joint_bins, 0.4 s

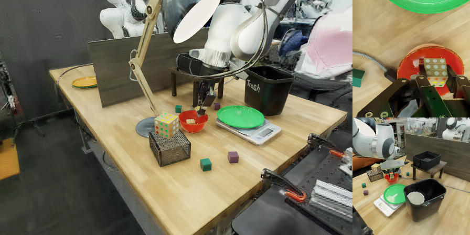R joints -46 34 45 -136 -41 163 -27, 514 82 83, 11 18 -98, -84 54 0, 30. Camera 29 567 434, 69 -53 -49, -61 -79 -2

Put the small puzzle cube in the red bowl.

136 131 119 129 125 133 130 0
